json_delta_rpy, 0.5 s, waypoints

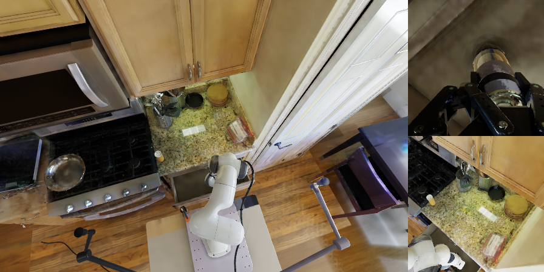R 363 -220 -315, 7 -8 -99, 62 78 -2, 55. Camera 4 59 1400, 42 -11 -90, -25 -97 0

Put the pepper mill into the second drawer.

{"arm": {"position": {"x": 2.2, "y": 7.2, "z": 0.6}, "rotation": {"roll": 1.0, "pitch": -1.0, "yaw": 0.4}, "grip": 0.17}}
